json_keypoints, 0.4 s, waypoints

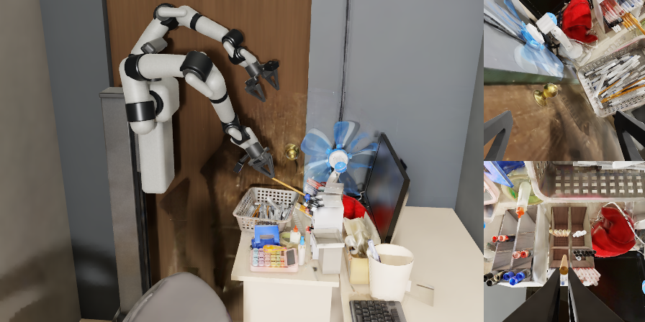R 420 -41 231, 57 -8 -82, 15 99 0, 7. L 399 144 492, 56 -1 -83, -52 -78 -34, 89. Camera 497 -1751 909, -10 93 -34, 99 11 0
{"right": {"points": [351.2, -30.8, 328.7, 417.8, -53.9, 230.7, 421.8, -27.6, 230.8]}, "left": {"points": [331.4, 145.8, 591.7, 370.2, 101.5, 473.8, 427.2, 187.0, 511.0]}}

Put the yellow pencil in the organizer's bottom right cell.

{"right": {"points": [355.1, -34.7, 295.5, 419.4, -56.7, 195.8, 423.2, -32.7, 196.0]}, "left": {"points": [331.3, 145.8, 591.8, 370.2, 101.5, 473.9, 427.1, 187.0, 511.2]}}
